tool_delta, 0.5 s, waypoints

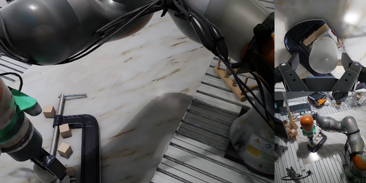R -249 668 343, 19 98 2, -81 14 57, 84. Camera 750, -4 75 66, 100 5 0

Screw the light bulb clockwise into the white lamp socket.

R511504488479502431501
